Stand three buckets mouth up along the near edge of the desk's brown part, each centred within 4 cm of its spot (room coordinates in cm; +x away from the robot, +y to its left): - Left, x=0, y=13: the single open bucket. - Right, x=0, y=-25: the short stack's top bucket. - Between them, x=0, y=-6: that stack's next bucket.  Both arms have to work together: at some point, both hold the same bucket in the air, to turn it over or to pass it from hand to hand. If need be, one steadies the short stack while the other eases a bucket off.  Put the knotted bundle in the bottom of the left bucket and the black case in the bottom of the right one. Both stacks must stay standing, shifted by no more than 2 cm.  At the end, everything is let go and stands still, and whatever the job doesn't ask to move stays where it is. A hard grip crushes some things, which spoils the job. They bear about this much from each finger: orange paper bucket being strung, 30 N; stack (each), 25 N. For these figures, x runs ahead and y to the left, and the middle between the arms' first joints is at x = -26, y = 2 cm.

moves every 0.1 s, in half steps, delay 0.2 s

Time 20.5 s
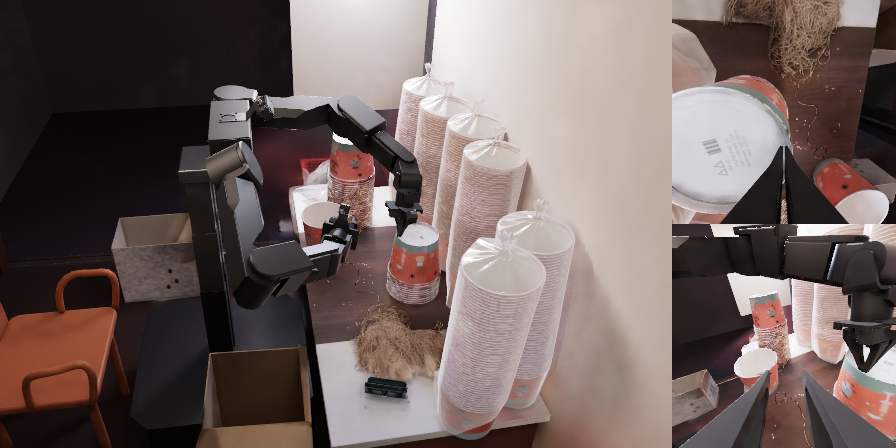C535 R507742611523499597597513478032e459706508 L546767623489598481402487487001e509690690

R509494465513498492500 L513414494
R513494465515498492500 L507420495
R510496469513498492505 L503422496
R512496473511500493505 L498420498
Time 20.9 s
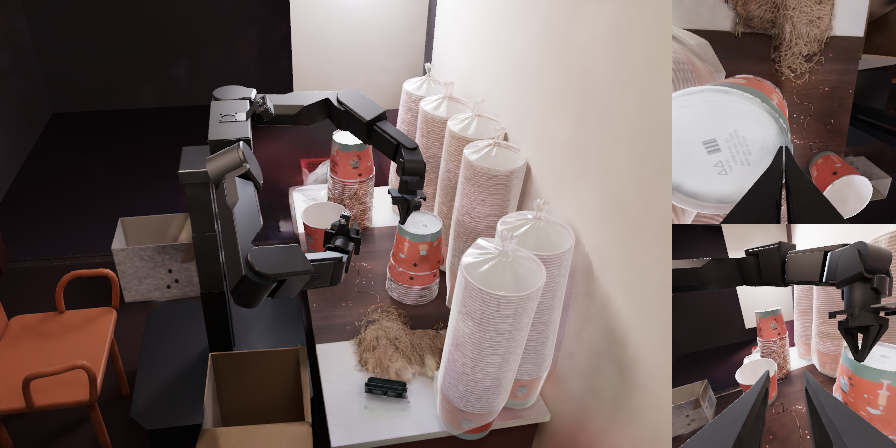C535 R508739604520485597598510482032e458705508 L548753622490598481402487486001e508684690

R507496479511500495500 L500418500
R505496478511498495500 L495420505
R505496478513498496500 L491420507
R509496479513500494500 L487420508496502497500
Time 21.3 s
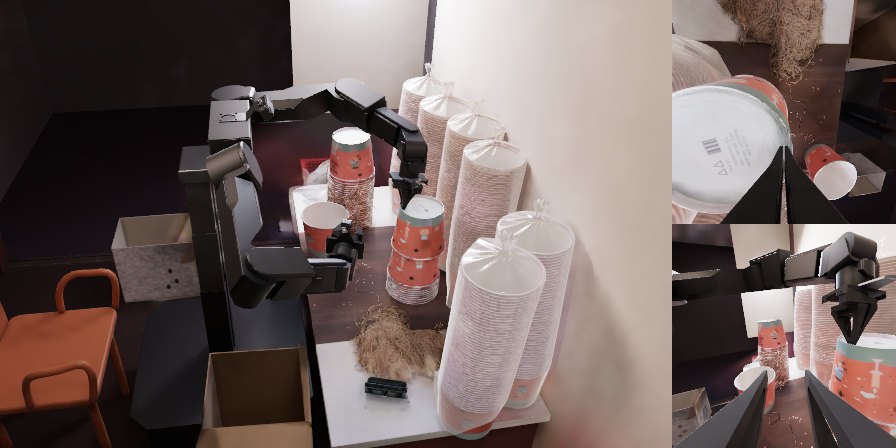C535 R509738599518477596598507483037e457705508 L547740622489598481402487487001e507677691

R505494477513498494500 L467440505482506498500e485450548
R508492475517496492500 L446458509468508500500e485464579
R508492473519496491500 L432478527472512500500
R512492473519498493500 L424484522469512502500
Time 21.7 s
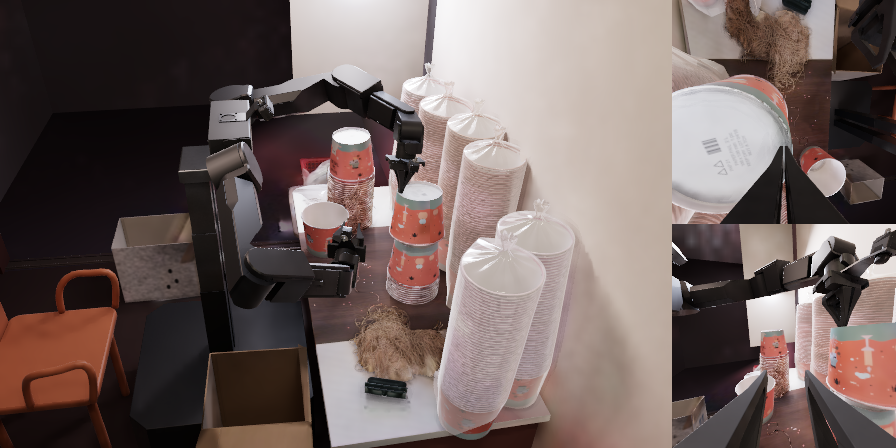C535 R510735593515466593599504486037e457706508 L543726621490595470401487490001e505669697

R510494473517498492500 L418482511467514502500
R508492473519496493500 L414482508469514502500
R508492473519496493500 L417490513469512504500
R510492473519498493500 L417490513467512502500e487546581
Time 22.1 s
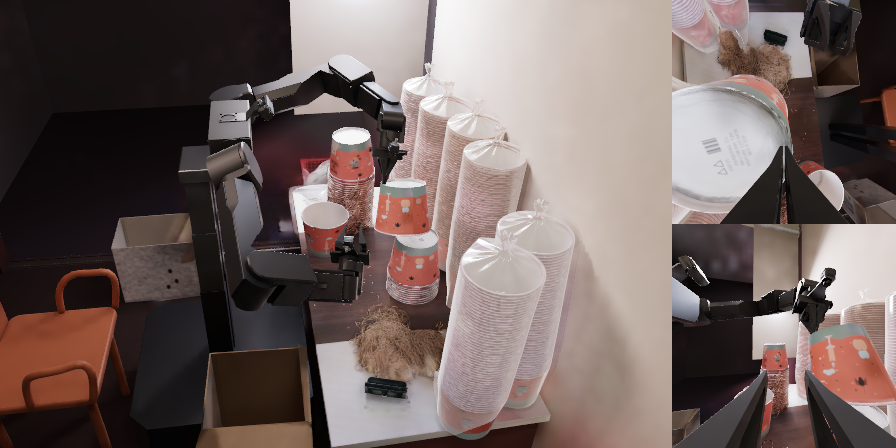C535 R511732587509453588599499489037e458708508 L531721624489586449401486499001e502668715

R508498485511500495500e495528503 L419488515467512503500e485554577
R504504501e494526503 L413486512465514505500
R501504506 L419486513467512502500
R501502506 L419484513467510502500
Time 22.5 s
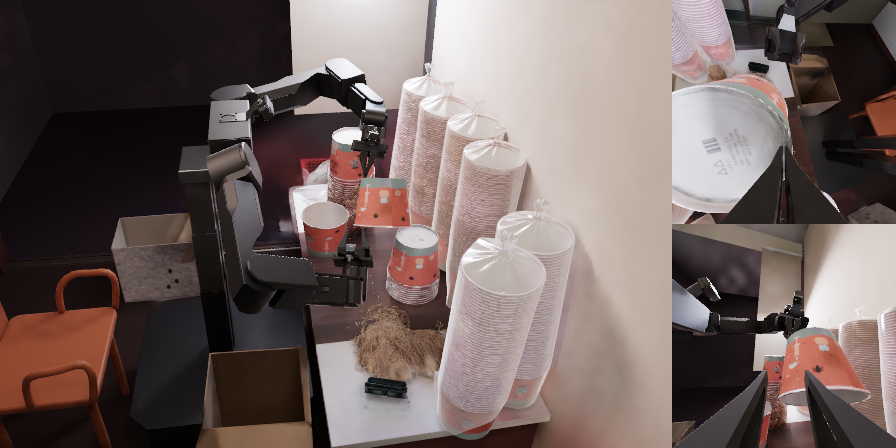C535 R512731582506445583599496490037e458711508 L517718625484571431401486508001e499676730

R501502506 L419484513467510502500
R501502506 L419486515467512502500
R499500504 L423486514470512500500
Re492516501 L436488513474508500500e481556536
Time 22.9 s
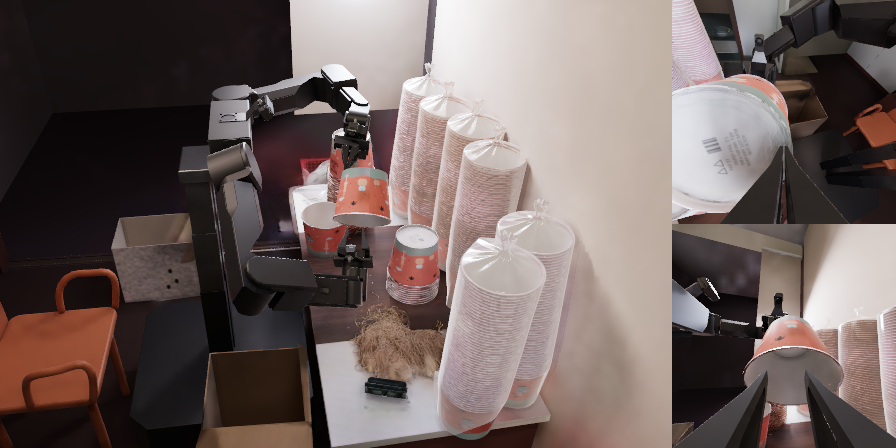C535 R512731582506444583599496490037e457713509 L503715627479552417402489518001e495684740

Re492518501 L446490511480506501500e484550528
L467494507488504502500
L473494506490504501500
L477492507488504498500
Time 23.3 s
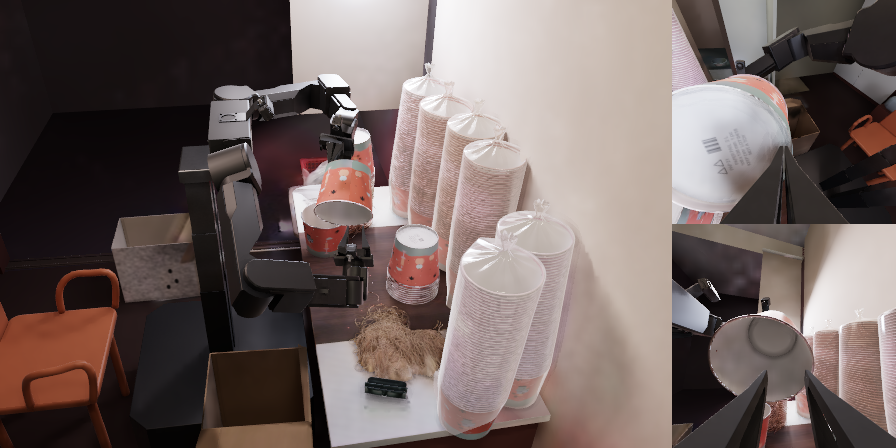C535 R512730582506443582599495490037e456715509 L492713628474537411403491524001e492694746

L473496508490504501500
L477496507492502501500
Re490516501 L479496507492502499500
Re490518501 L481496507492502501500
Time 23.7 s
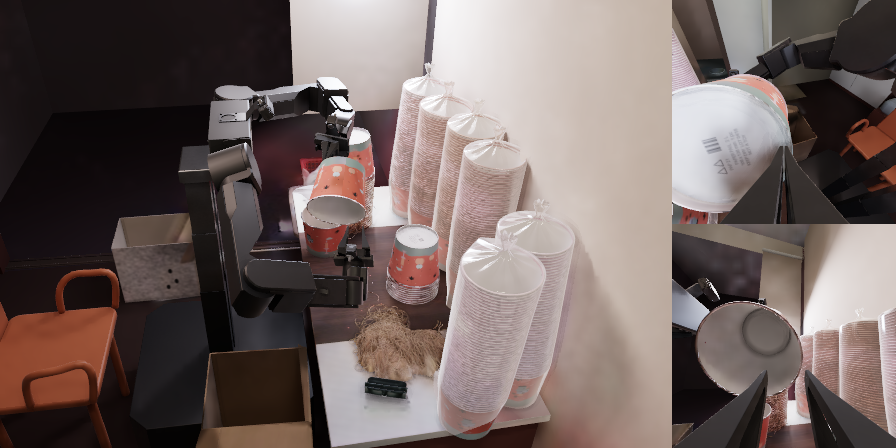C535 R512731583506444583599496490037e456715509 L488711628472530409404494527001e491697748

L481498507492502501500
L481498505494502499500
L487498506
L493498505
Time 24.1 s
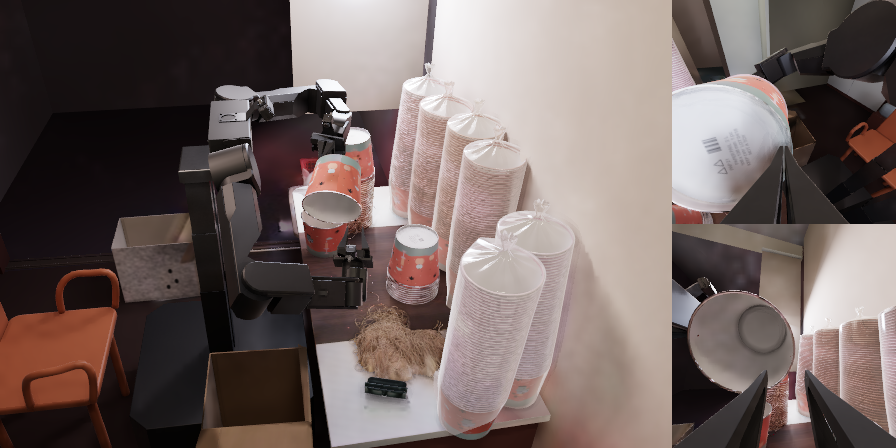C535 R512731583506444583599496490037e455717509 L486711629472526408404495528001e490699749

L497498506
L497500506
L497498506
L498500502
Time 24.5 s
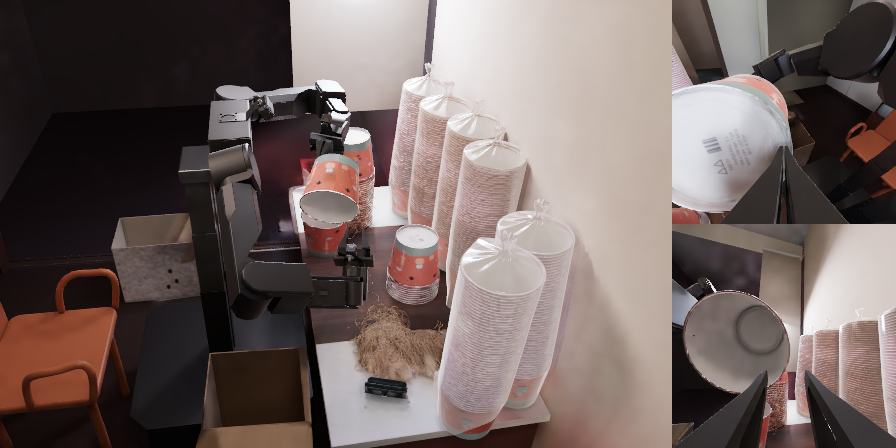C535 R512730582506444583599495490037e455717509 L485710629471526408404495529001e490699749

hold
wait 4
R505490519
R509478538
R508462546504498499495
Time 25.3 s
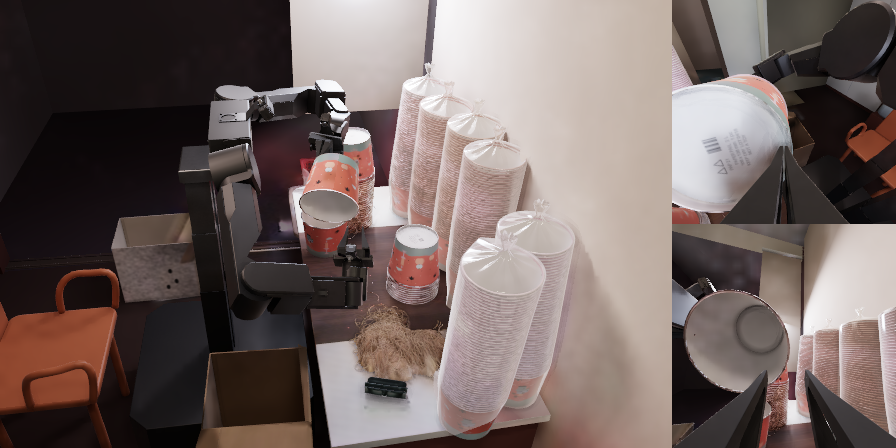C535 R512731583506445583599496490037e455717509 L484710629471525408404495529001e490700749

R503454551505494497495
R498460546505494497494
R494466542505494497500
R492468539502496498494
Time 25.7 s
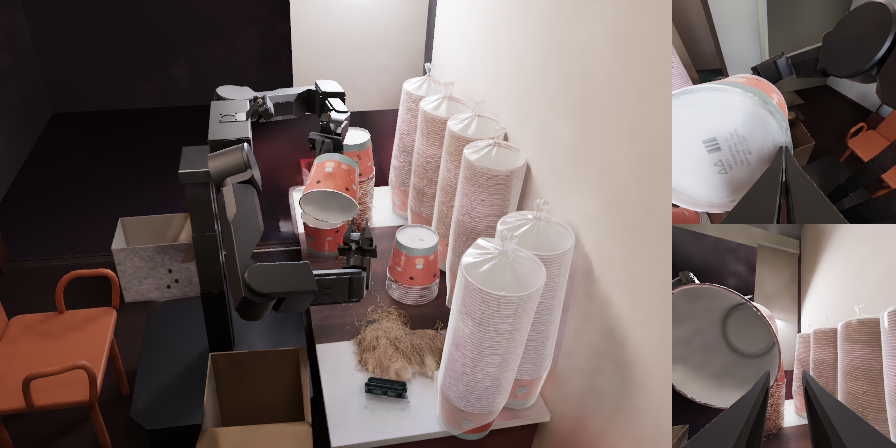C535 R515726591508445583599497488030e457719510 L484710629471525408404495529001e490700749

R493464537
R488474527503494496500
R490484515505494497500
R495490507502496498482
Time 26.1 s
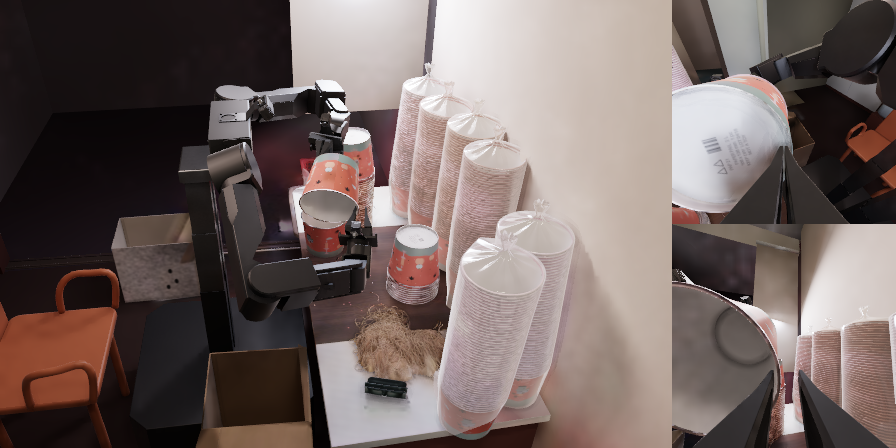C535 R516723596508446583599497488024e458720511 L484710629471525408404495529001e490700749

R495490505502496498482
R495490505502498498494
R497490506
R495492503
